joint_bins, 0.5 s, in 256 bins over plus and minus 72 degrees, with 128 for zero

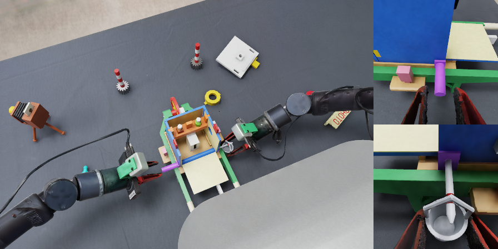R joints 5 128 -75 34 -30 -79, 353 -137 37, -1 86 -51, 100 1 -2, 31. L joints -11 130 -68 -25 27 63, 359 85 104, -2 -87 -48, -100 3 0, 24. Camera 169 79 783, 37 -16 -91, -40 -92 0

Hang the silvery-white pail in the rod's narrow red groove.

128 128 128 128 128 128 116 128 128 128 128 128 128 66
